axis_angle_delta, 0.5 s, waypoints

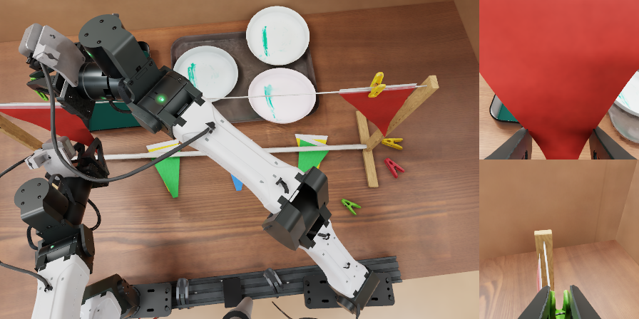R 354 302 381, 15 97 -17, 99 -16 -1, 13. L 320 302 184, 96 -4 -29, 3 -97 23, 38. Camera 50 -6 853, 32 -2 -95, -5 -100 0

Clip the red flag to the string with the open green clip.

right position: -0.6 1.3 -0.4; rotation: -0.71 0.28 0.65 0.3; gripper: 0.0
left position: 0.6 -0.1 -0.5; rotation: 1.00 0.05 -0.02 1.6; gripper: 2.5
